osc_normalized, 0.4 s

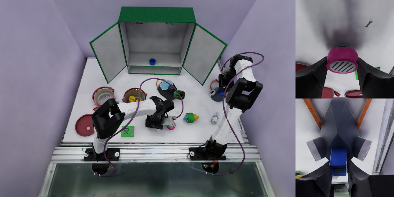R 383 -463 67, -3 1 -100, -19 -98 0, 24. L 183 29 33, 0 0 -100, -99 17 0, 52. Camera -107 37 850, 49 0 -87, -1 -100 0

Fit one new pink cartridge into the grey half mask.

[-0.017, -0.004, 0.239, -0.012, -0.066, -0.008, 1.00, 0.011, 0.009, 0.234, -0.029, 0.031, 0.075, 0.73]
